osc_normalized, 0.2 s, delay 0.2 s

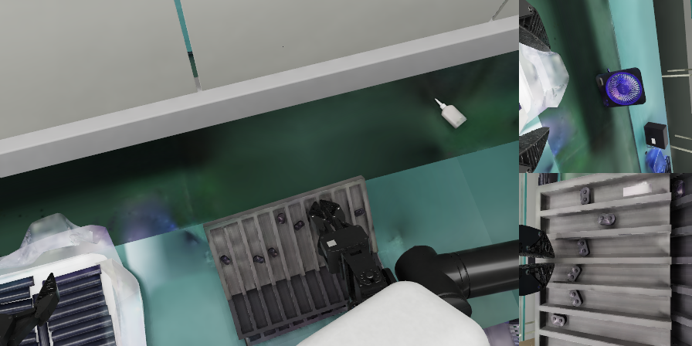R 370 -90 156, 77 3 -63, -4 100 0, 4. L 378 459 233, 77 -28 -57, -34 -94 0, 92. Camera 168 89 1128, 29 -8 -95, -26 -97 0

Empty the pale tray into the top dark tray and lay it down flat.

[-0.016, -0.001, 0.017, -0.004, -0.027, -0.006, 1.00, 0.000, 0.000, 0.000, 0.000, 0.000, 0.000, -1.00]
